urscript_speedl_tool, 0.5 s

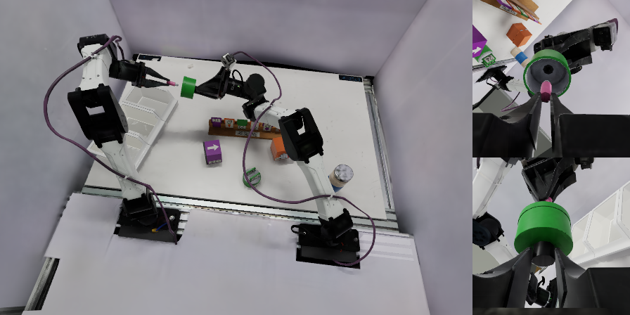R -113 663 619, -96 -26 9, -17 83 52, 25. L -223 640 624, 84 51 20, 25 -68 69, 12. Camera 891, 2 88 47, 100 -2 0

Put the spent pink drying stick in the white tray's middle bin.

speedl(in_tool([-0.003, 0.000, -0.003, -0.03, -0.01, 0.02]), a=5) # right
rq_move(255) # right
speedl(in_tool([0.006, -0.003, -0.003, 0.03, 0.03, 0.05]), a=5) # left
rq_move(255) # left
